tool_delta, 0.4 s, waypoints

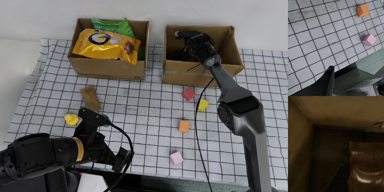R 184 730 528, -1 92 39, 100 -2 6, 71. L -74 545 109, 50 83 23, 80 -35 -48, 99. Camera 787, 1 90 43, 100 -1 0

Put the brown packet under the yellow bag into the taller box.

R503499496501502500501 L500500500500500500501
